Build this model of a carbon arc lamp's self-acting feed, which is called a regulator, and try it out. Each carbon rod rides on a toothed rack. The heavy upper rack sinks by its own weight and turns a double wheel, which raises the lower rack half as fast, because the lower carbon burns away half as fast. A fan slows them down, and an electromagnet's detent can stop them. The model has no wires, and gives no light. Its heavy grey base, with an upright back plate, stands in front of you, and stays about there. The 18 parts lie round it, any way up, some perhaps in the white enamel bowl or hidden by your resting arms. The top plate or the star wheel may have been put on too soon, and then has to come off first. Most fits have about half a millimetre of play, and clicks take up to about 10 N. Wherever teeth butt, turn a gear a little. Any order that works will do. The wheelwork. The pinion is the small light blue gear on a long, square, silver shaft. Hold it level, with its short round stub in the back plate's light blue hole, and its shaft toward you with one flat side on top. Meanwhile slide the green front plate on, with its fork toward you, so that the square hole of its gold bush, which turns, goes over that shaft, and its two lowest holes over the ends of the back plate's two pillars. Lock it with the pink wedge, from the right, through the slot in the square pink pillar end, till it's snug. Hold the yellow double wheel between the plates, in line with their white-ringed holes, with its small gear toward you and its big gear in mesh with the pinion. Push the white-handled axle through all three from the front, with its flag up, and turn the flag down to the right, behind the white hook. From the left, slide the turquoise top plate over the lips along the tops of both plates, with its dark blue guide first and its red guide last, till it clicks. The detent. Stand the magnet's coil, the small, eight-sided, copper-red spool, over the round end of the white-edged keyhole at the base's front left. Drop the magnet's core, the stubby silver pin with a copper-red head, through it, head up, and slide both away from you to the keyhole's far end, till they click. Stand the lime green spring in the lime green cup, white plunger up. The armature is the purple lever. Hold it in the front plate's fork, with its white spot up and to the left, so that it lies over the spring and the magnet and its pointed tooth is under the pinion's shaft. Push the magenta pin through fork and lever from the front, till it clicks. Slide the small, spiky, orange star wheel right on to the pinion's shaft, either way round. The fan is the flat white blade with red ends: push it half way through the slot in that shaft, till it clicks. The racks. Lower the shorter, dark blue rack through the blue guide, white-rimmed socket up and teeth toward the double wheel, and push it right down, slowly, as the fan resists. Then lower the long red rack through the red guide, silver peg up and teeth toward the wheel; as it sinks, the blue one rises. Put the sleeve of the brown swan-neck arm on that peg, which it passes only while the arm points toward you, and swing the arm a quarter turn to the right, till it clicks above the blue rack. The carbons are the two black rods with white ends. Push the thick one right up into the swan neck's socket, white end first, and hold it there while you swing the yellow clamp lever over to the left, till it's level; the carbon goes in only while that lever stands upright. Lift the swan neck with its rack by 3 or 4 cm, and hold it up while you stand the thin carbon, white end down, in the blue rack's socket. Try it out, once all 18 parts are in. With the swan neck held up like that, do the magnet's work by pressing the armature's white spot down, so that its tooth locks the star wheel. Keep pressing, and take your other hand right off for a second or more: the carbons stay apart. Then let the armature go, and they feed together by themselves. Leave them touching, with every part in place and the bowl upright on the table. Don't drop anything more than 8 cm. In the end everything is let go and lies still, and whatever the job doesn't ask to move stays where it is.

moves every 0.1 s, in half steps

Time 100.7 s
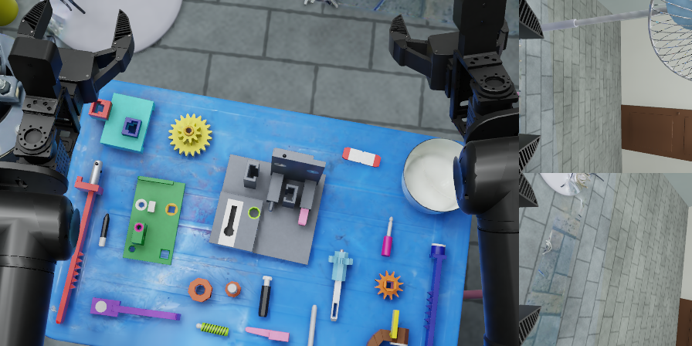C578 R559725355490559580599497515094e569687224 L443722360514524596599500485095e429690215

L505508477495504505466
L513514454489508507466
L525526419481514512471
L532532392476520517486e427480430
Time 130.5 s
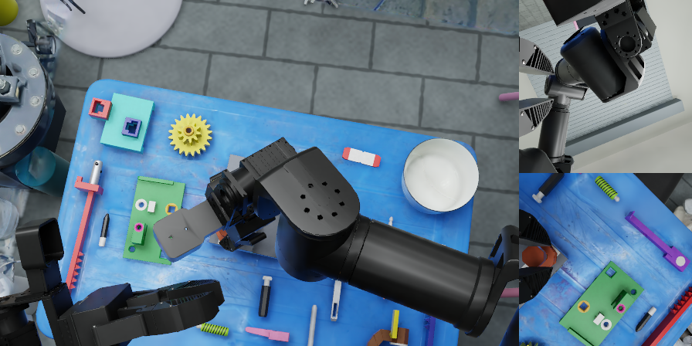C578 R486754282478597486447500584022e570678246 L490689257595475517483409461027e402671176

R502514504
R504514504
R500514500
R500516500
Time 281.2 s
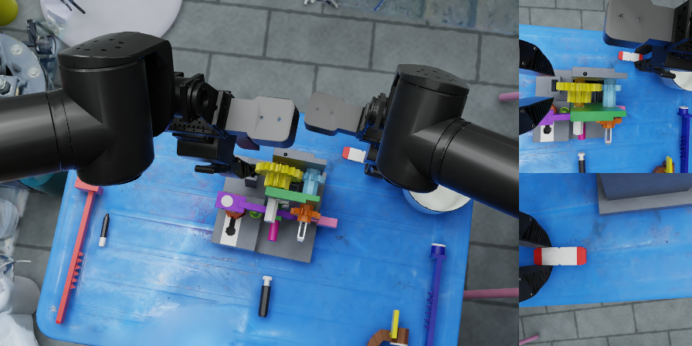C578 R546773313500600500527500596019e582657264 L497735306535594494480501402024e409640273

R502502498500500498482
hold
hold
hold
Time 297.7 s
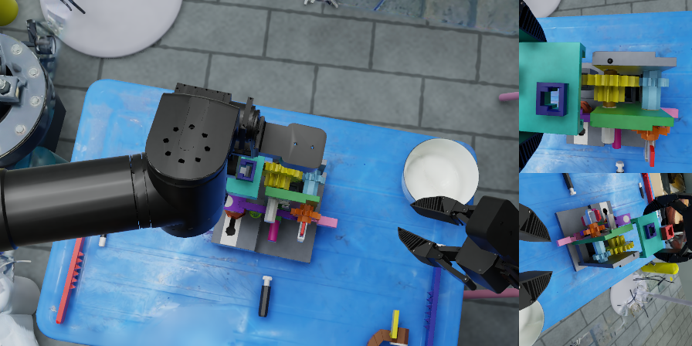C578 R549730283440571537552500585032e630628216 L488744305501600500480500402084e422660267

hold
hold
hold
L502496500
L504492498
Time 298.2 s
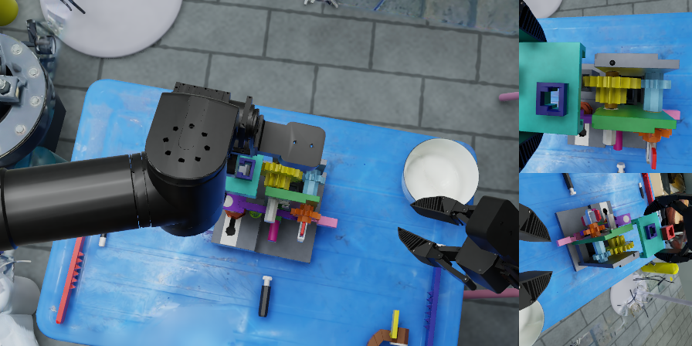C578 R549730283440571537552500585032e630628216 L488744305500600500480500402084e422660267

L512494497
L516498496
L512500497
L506500499
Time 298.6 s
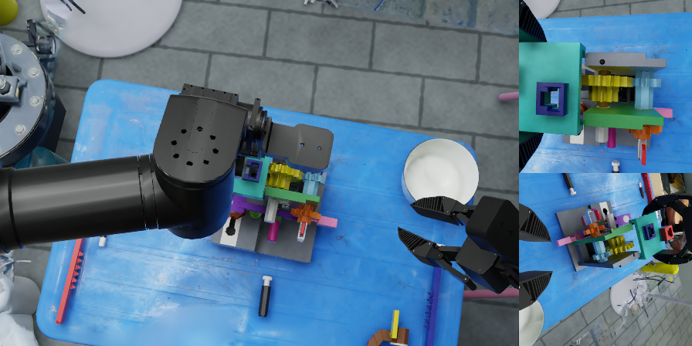C578 R549730283440571537552500585032e630628216 L491743305501600500480501402084e424660267

L508500499
L510500497
L508500497
L508500499
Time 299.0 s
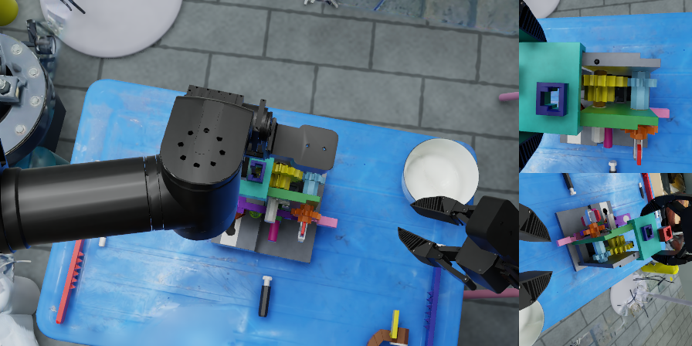C578 R549730283440571537552500585032e630628216 L492744304500600500480501402084e425661267

L510500499
L514500498
L518500496
L520498496
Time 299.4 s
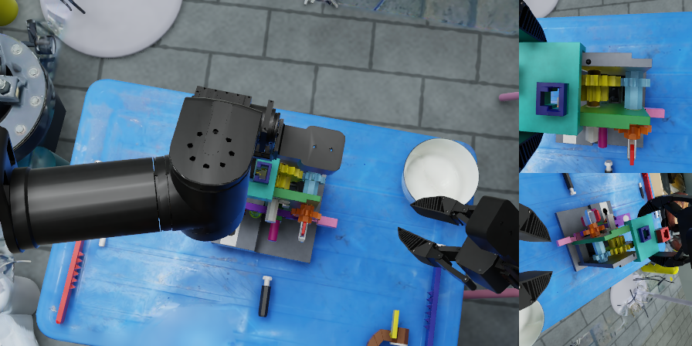C578 R549730283440571537552500585032e630628216 L494744304500600500480500402084e427661268

L520498498
L518498498
L520498496
L520498496
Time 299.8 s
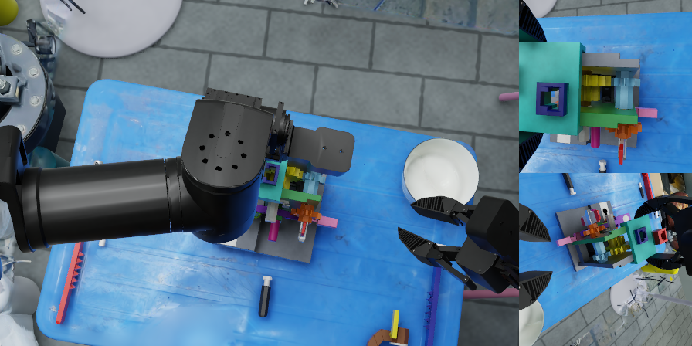C578 R549730283440571537552500585032e630628216 L497744304500600500481500402084e430661268

L520498498
L520498498
L520498496e513510494
L520498496e513510494
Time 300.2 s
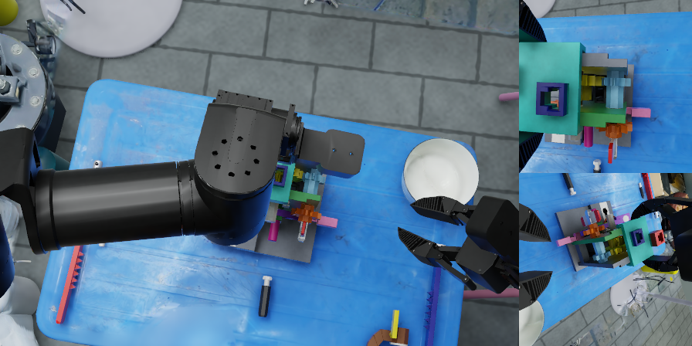C578 R549730283440571537552500585032e630628216 L499744303499600500480500402084e432662268

L522500495
L520500496
L518498496
L514498498
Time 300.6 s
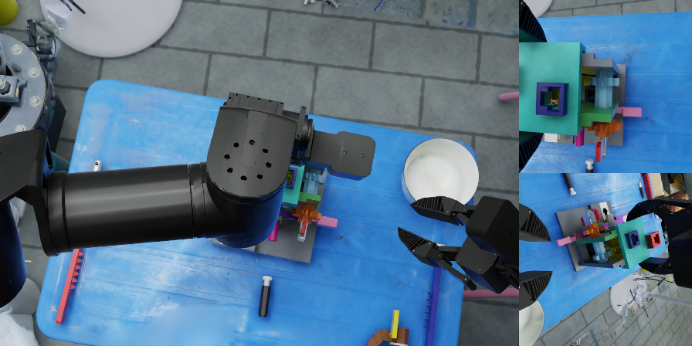C578 R549730283440571537552500585032e630628216 L502744302500600500480500402084e435663268

L514500498
L514500498
L512500499
L510498499
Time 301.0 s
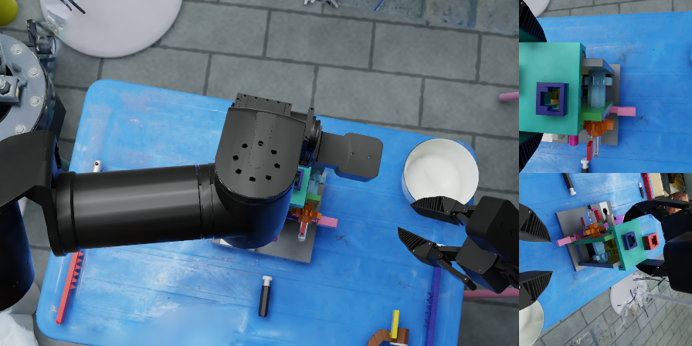C578 R549730283440571537552500585032e630628216 L504744302500600500480500402084e437663268

L510498499
L512498499
L500500500
L500500500500500500490
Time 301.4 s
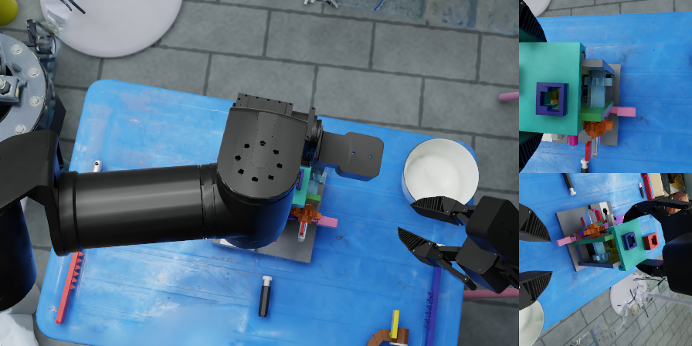C578 R549730283440571537552500585032e630628216 L504744302500600500481500402084e437663268

hold
hold
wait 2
R505508491494510497500 L502500500500500500514
R512516484485520494500 L502500500500500500512
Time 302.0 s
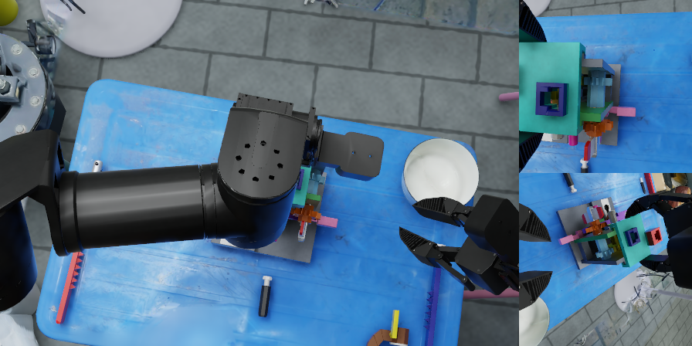C578 R550731282443573538557502582032e630628216 L505744302500600500481500402087e437663268

R518528468475536491500 L502488500500500500509
R528538461470550487500 L498476500500500500506
R527542453470554487500 L498458500
R525542453470554487500 L498450500
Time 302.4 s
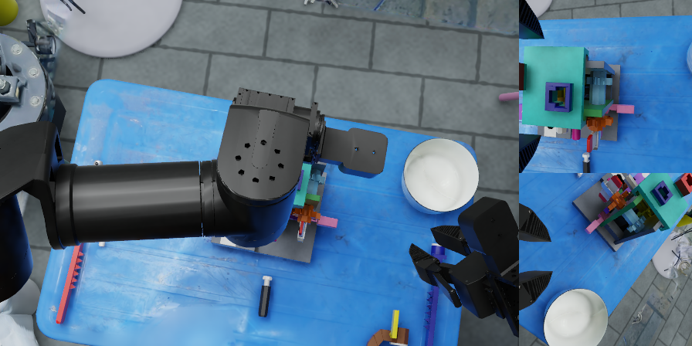C578 R556739275466585539584510553032e629629216 L505738302500600500481500402095e437660270

R526544451474556487500 L500456502
R527544453478560486500 L498470502
R526546447481562488500 L496486500
R526546451484562488500 L496496500
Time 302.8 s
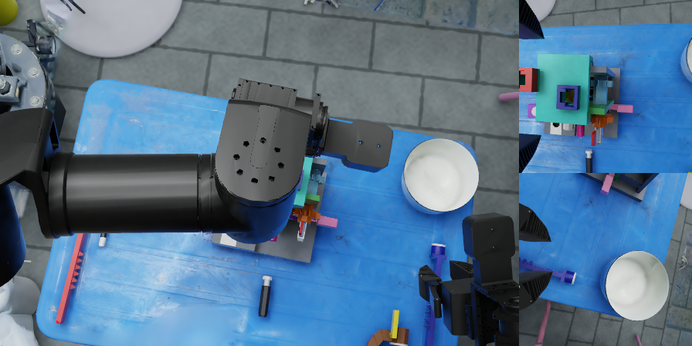C578 R563748266492593536599505509032e627636218 L505733302500600500481500402095e436658272

R526558463489552489500 Le499512492
R519570476493540491500 Le499512492
R513560492495522493500 L497504494
R504546502498506498500
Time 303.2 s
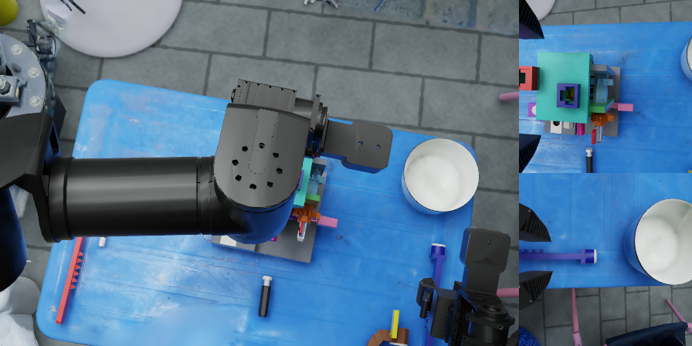C578 R566760262505595532599499485032e623646219 L505733302500600500481500402095e436659271

R505522507e493516495
R504506502e499506490
hold
hold
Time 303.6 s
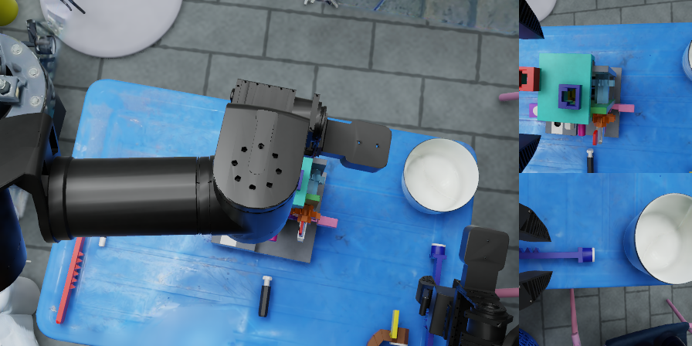C578 R566762263506595532599499484032e622648218 L505733302500600500481500402095e436659271

hold
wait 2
R500514504
R501528506
R500522504
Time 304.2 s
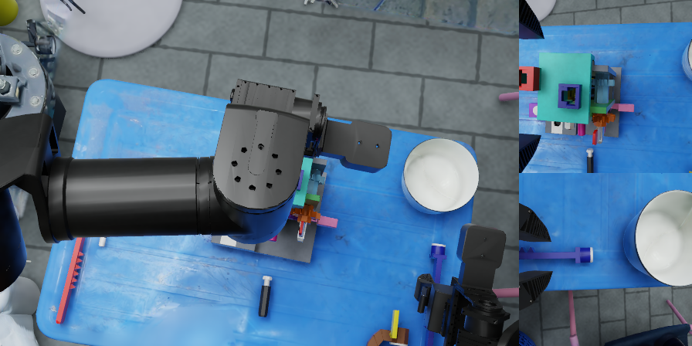C578 R567765264506595532599499485032e621650219 L505733302500600500481500402095e436659271

R500518504498500500500
R501520506
R499518508
R501512508
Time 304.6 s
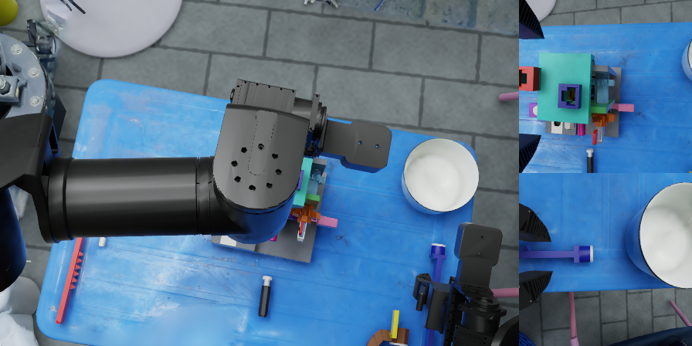C578 R567768264506595531599499485032e620652219 L505732302500600500481500402095e436659271

R499512506
R499512508
R499514506
R501508506
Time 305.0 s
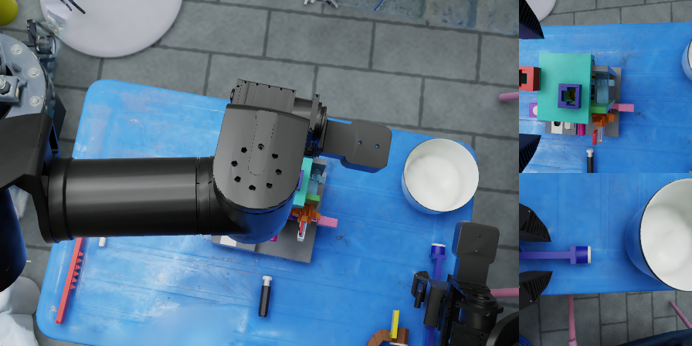C578 R567771265506595531599499485032e619654220 L505732302500600500481500402095e436659271

R500504504500500500468
R498502504500500500468
R498502504500500500479
R498500502500500500494
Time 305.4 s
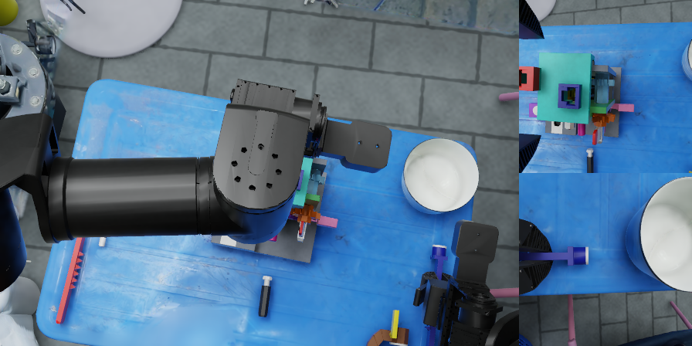C578 R567771265506595531599499485008e619654220 L505732302500600500481500402095e436659270

R498500502500500500494
R498500502500500500494
R498478502 L508492497501494490460
R498454502 L513482494502488480460
R480424502519500506493 L523468487500478466460
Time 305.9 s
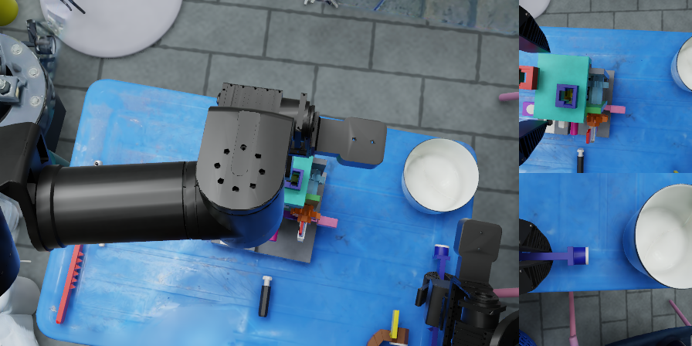C578 R566765267506594534599500485008e621651219 L507730301510599501487503401065e432662267

R460406501538498512493 L532456482499472454473
R439404479546498517493 L536452480494470448489
R431404478554500518493 L536452478490470449500
R428416490556502518493 L534452478484472448500
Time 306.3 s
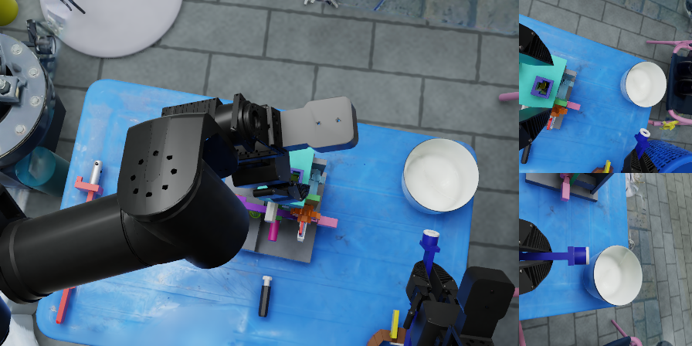C578 R554743268496573568598516489008e621651211 L514719298544590503508499400047e427675253

R428428504556500518493 L534452478480474448500
R434442536558500515493 L532452482478474448500
R436452556558502515493e435584477 L536450480474478449500e537550407
R444460569556504514493e426582484 L534460484473482455500
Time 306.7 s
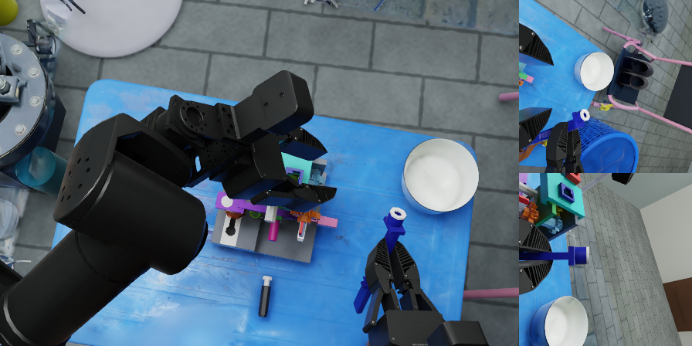C578 R539729277489536593595530500008e611666207 L522709294573568499520477405047e431685236

R455470566550504510493 L539468485473486459500
R470482552535502506493 L537494492483492476500
R480490537523502503493 L536518496493496491500
R492492519512502503493 L522514497e504500500
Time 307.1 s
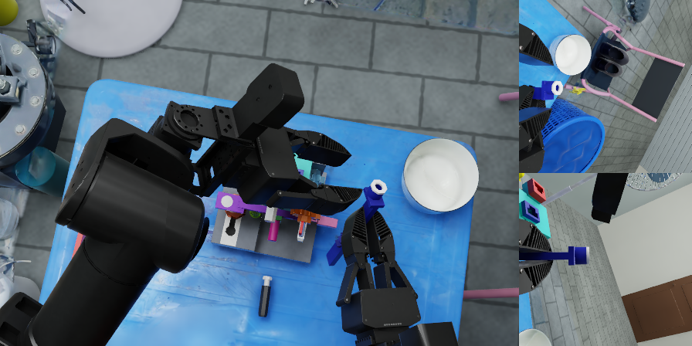C578 R533726286489513599594534506008e600676208 L529708292583555497520465408047e438689228

R499496506 L508506497e491498507
L498504502
hold
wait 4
L514510500
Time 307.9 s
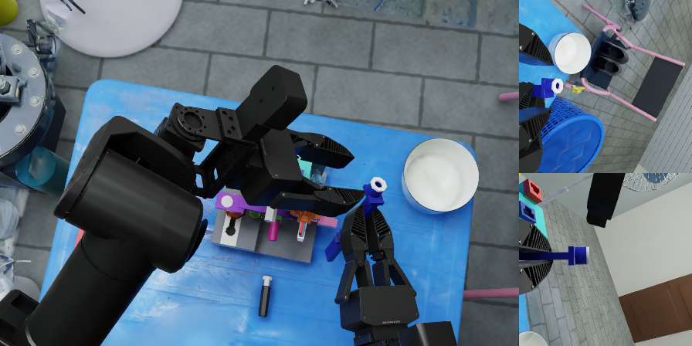C578 R533725286490512599594535506008e599677208 L529708292583555497520465409047e437688229

L526516499
L522512497500502502500
L518510498e495496513
L518510502e493496513
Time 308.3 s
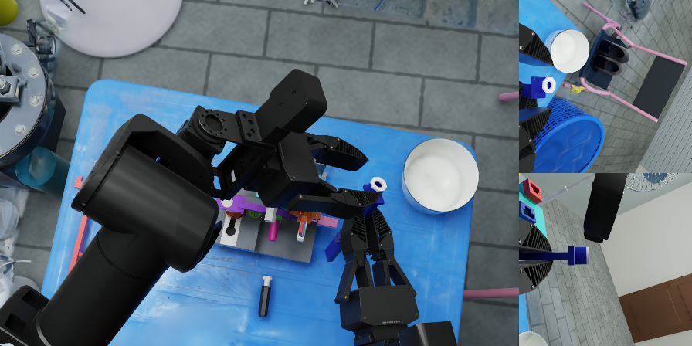C578 R533725286490512599594535506008e599677208 L534711292583556496520465408047e439688230

L514514500
L514510500
L514506498
L514506500e491496509
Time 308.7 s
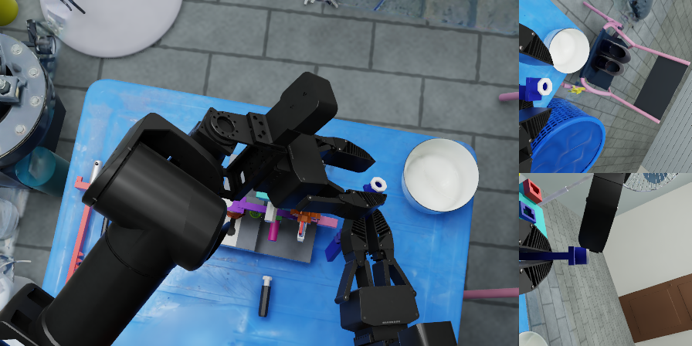C578 R533725286490512599594535506008e599677208 L537713292583556496520465409047e439688231

L514508500e489496511
L506506503
L504504500502500500460
L504502500502500500460
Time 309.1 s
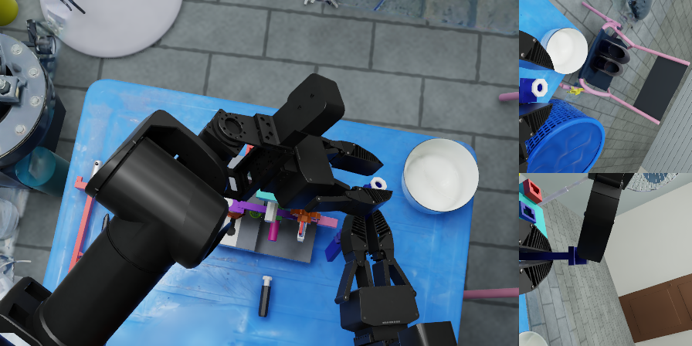C578 R533725286490512599594535506008e599677208 L538714292582556497520466408028e438687233

L502502498500500500464e489496507
L500500500500500500481e489496509
L500500500500502500481
L500500500500500500481
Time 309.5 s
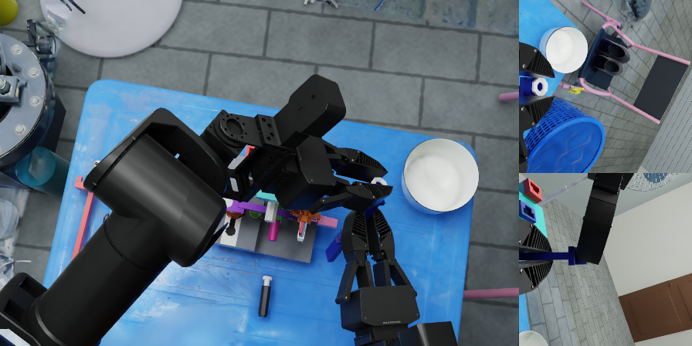C578 R533725286490512599594535506008e599677208 L539715292583556496520465408020e437687233

hold
hold
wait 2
R498500500500500500514
R498500500500500500514
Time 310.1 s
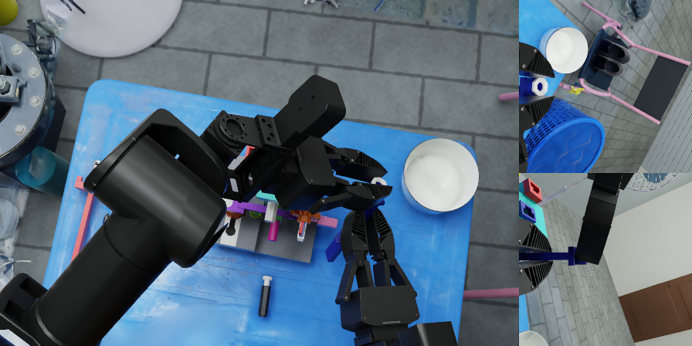C578 R533725286490512599594535506012e599677208 L539715292582557497520466408020e437687233

R498500500500500500511
R500500500500500498505
R500500500
R502500502
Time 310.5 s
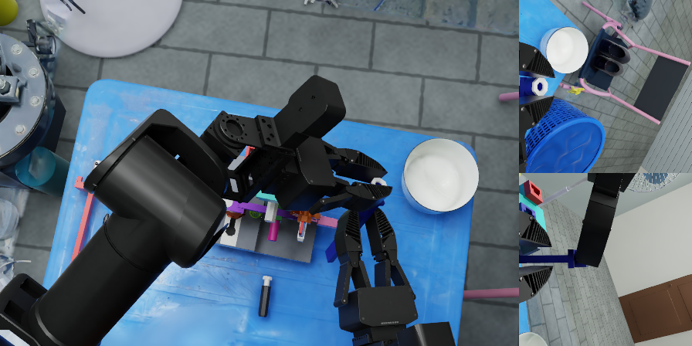C578 R532725286489512599594534506020e599677207 L539715292582557497520465408020e437687233

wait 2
R503500488
R503498475
R505498457
R506496447
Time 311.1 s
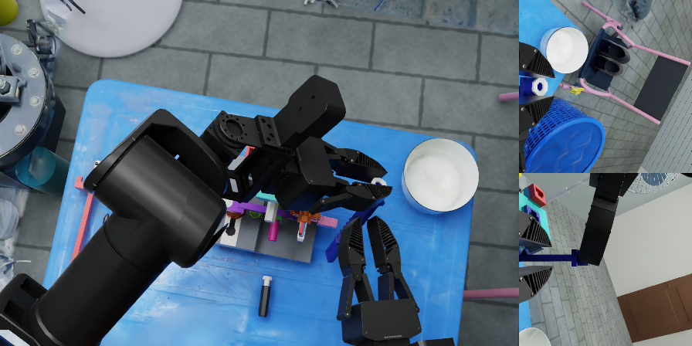C578 R533724281490511599594534506020e600676205 L539715292582556497520465408020e436687234

R505498455 L490474503504506496490e470490520
R502500468 L481448506507510491490e455484529
R502500484 L462412521517514488490
R501500492 L456384517520520482490
